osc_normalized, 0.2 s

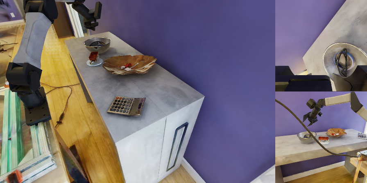R 431 487 185, 66 28 -70, -49 -54 -68, 60. Camera 118 -530 433, 41 65 -64, 83 -56 -4

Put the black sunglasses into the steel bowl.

done
